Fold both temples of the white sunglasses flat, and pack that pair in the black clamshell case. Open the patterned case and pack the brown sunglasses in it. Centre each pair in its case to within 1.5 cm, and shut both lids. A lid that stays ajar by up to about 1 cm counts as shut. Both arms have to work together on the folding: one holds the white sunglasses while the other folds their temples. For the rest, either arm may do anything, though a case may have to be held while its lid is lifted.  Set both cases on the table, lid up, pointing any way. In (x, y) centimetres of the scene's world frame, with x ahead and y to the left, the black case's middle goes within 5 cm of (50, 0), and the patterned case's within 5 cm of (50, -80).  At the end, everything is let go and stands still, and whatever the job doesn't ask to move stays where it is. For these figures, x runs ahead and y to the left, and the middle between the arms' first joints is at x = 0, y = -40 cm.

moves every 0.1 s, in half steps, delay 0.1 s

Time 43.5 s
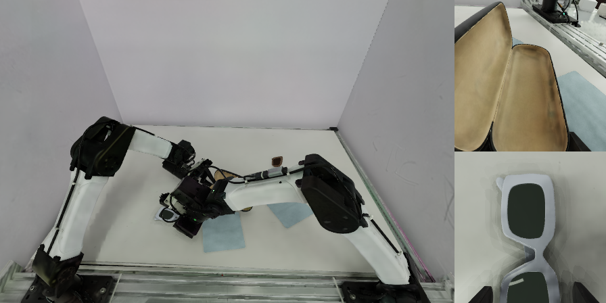C541 R468661347451582528539492592062 L488646369584531456459485410055

R491486502
R494488500
R499494498
hold
hold
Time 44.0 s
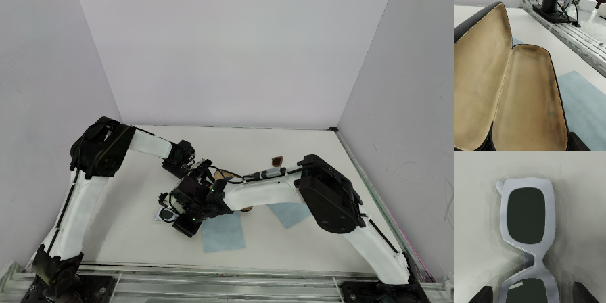C541 R466660347449581528538492592062 L488647369584531456459485410055

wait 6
R502498501500500500495
R502498501500500500495
R502498501500500500492
R502498499500500500492
R502498499500500500492
R502498499500500500492
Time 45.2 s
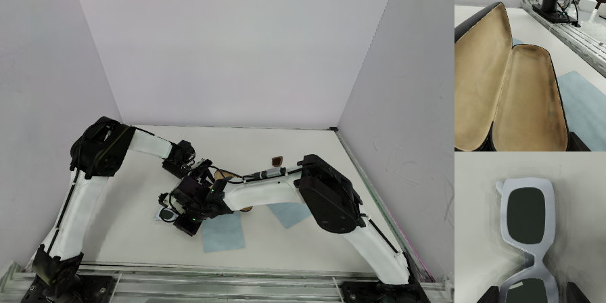C541 R466660347449581528538492592049 L488647369584531456459485410055

R502498501500500500492
R502498501500500500492
R502498501500500500495
R501498498500500500495
R501498498500500500506
